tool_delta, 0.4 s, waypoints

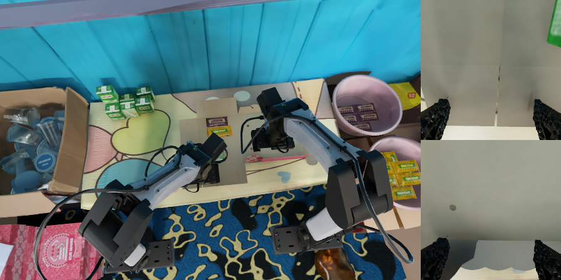R 180 815 279, 0 100 -1, 100 0 7, 78. L -49 857 182, 0 100 3, 99 0 10, 79. Camera 872, -1 94 35, 100 2 0

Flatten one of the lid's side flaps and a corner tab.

R465501512500500501501 L499499504501500501501
